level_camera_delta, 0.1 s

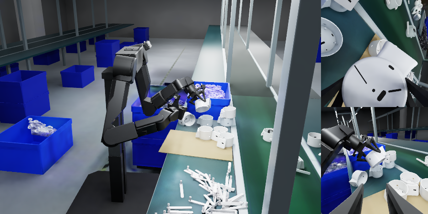R 130 594 1615, 58 3 81, 80 14 -58, 36. L 265 639 1818, 56 70 -45, 31 -68 -67, 83. Base. Camera 825, 0 34 94, 100 0 0

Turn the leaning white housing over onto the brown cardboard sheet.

R511487489515490493501 L497486479481511498459 B500500500
